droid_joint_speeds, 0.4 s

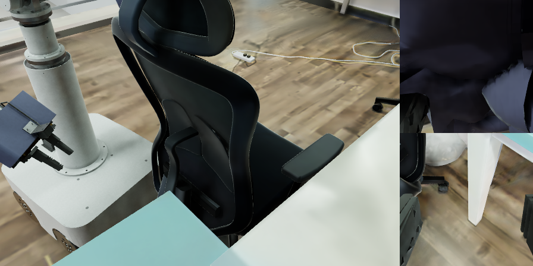R joints 9 26 3 -138 17 55 63, 374 -299 875, 63 34 -70, 48 -88 1, 41. L joints 84 90 -96 -63 33 -54 -16, 101 416 608, 88 -36 -30, -38 -93 0, 29. Camera 906 -510 1353, -46 62 -64, 80 60 0

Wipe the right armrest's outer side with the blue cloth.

[0.00, 0.00, 0.00, 0.00, 0.00, 0.00, 0.00, 0.50, 0.01, 0.02, 0.01, -0.01, 0.01, 0.01, 0.02, 1.00]
